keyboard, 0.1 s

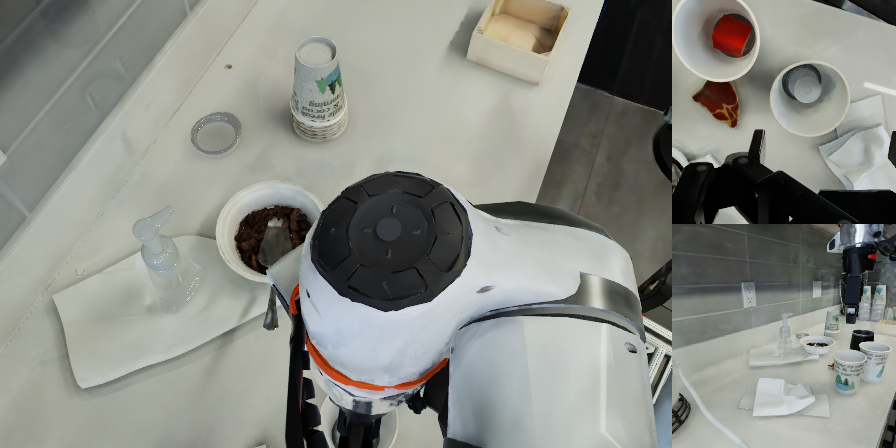R 25 576 116, 0 100 0, -18 0 -98, 88. Camera 789, 0 88 47, 100 0 0

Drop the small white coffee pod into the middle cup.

esc
